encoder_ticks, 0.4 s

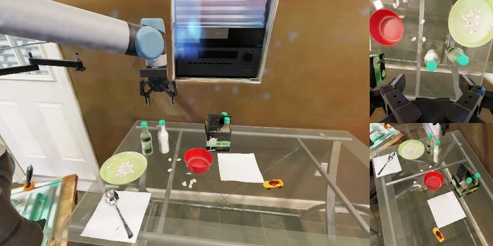R joints -167 -80 94 255 -90 127, 509 259 249, 1 -1 -100, -91 40 -1, 85. Camera 342 -405 549, 33 80 -50, 92 -39 -1
153,1142,3123,4950,1020,3496,85

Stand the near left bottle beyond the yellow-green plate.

done
